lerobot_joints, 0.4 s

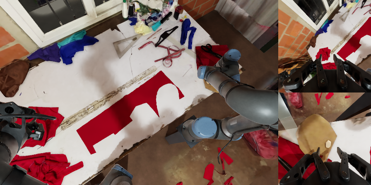R joints -128 -92 -134 -44 90 149, 225 -683 53, 0 0 -100, 14 99 0, 65. L joints -72 -60 -83 -91 80 63, 373 275 622, 59 1 -81, -60 -66 -45, 45. Camera 102 30 1112, 28 -19 -94, -56 -83 0
{"right_j1.pos": -128.1, "right_j2.pos": -92.3, "right_j3.pos": -134.2, "right_j4.pos": -43.6, "right_j5.pos": 90.0, "right_j6.pos": 149.0, "right_grip.pos": 74, "left_j1.pos": -71.7, "left_j2.pos": -60.0, "left_j3.pos": -83.3, "left_j4.pos": -91.5, "left_j5.pos": 80.1, "left_j6.pos": 62.8, "left_grip.pos": 51}

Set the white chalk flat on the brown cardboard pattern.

{"right_j1.pos": -128.3, "right_j2.pos": -93.4, "right_j3.pos": -135.6, "right_j4.pos": -41.1, "right_j5.pos": 90.0, "right_j6.pos": 149.4, "right_grip.pos": 73, "left_j1.pos": -71.7, "left_j2.pos": -60.0, "left_j3.pos": -83.3, "left_j4.pos": -91.5, "left_j5.pos": 80.1, "left_j6.pos": 62.8, "left_grip.pos": 51}
